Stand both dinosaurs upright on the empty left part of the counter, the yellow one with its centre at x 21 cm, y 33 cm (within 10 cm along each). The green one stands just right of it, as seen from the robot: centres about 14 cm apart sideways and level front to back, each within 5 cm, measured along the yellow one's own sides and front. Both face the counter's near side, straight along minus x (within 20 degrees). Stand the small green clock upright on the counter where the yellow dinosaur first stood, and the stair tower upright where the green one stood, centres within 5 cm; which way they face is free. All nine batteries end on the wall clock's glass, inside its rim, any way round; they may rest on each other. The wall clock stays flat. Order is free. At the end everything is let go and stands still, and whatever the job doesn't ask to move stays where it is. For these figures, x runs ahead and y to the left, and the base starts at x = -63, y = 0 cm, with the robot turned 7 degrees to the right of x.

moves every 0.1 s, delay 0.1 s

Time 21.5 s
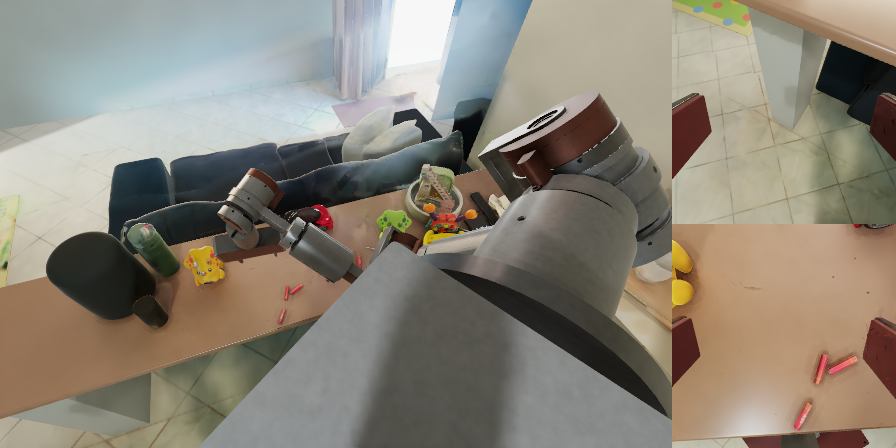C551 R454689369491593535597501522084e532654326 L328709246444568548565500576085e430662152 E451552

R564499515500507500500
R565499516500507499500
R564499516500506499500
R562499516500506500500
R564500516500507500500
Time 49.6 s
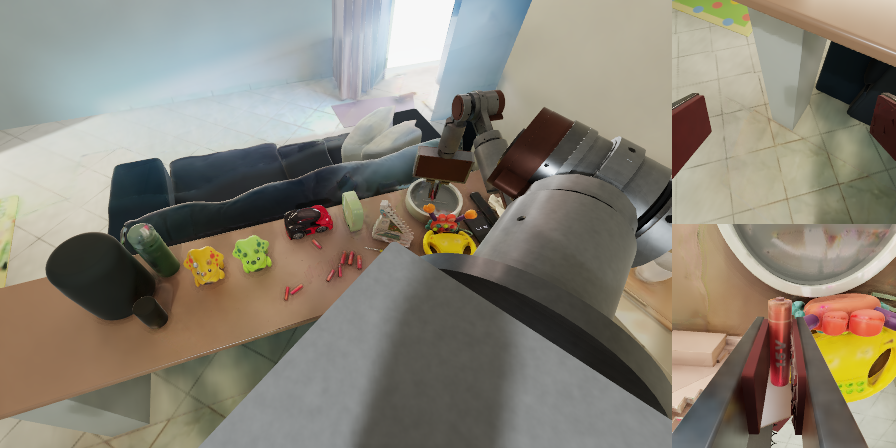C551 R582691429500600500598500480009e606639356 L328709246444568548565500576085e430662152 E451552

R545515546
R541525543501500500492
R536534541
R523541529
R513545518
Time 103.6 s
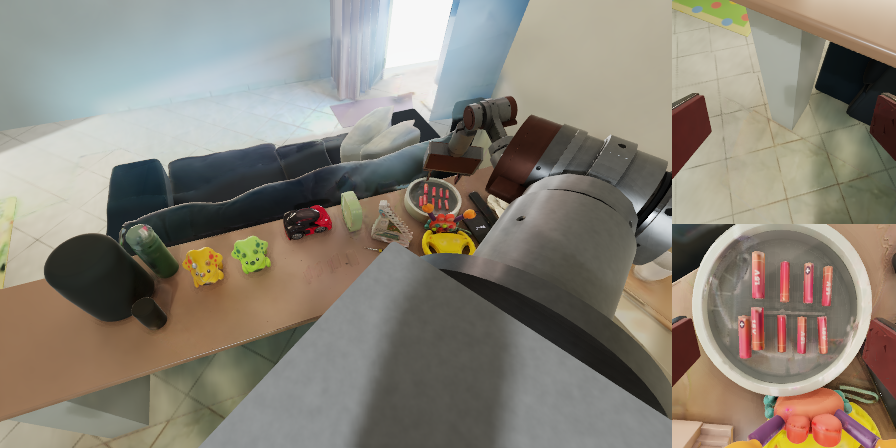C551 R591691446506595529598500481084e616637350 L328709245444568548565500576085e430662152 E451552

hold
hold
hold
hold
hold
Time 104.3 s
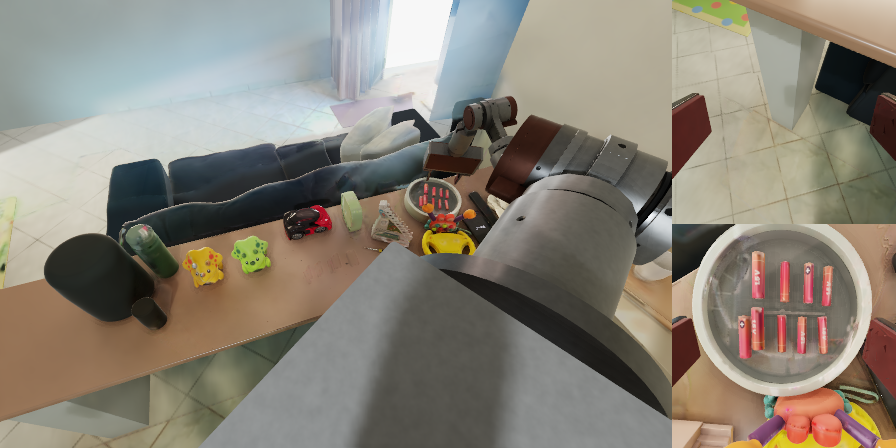C551 R591691446506595529598500481084e616637350 L328709245444568548565500576085e430662152 E451552

done
